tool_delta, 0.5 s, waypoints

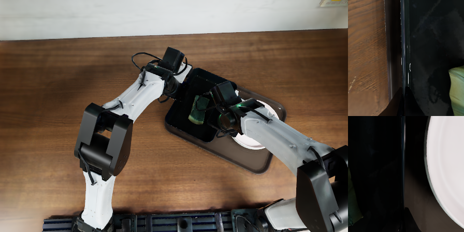R 159 735 254, 0 97 24, 88 12 -47, 3. L 21 739 376, 32 92 24, 87 -19 -45, 3. Camera 790, 0 93 36, 100 0 0

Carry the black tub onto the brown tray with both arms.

R508502490504504498497 L508505489504505500497
